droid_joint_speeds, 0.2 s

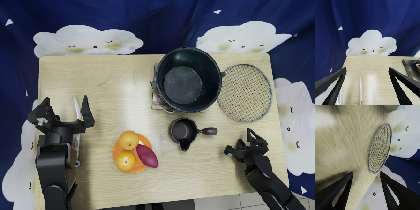R joints 27 47 13 -105 30 7 35, 274 -392 50, 74 -21 -64, 61 -20 77, 65. L joints -2 -5 1 114 5 0 -43, 440 219 210, 93 -2 -36, -2 -100 0, 99. Camera 334 26 733, 14 -12 -98, -9 -99 10

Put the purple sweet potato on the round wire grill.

[0.09, -0.10, 0.00, -0.41, -0.35, 0.21, 0.37, 0.34, 0.00, 0.00, 0.00, 0.00, 0.00, 0.00, 0.00, 0.01]
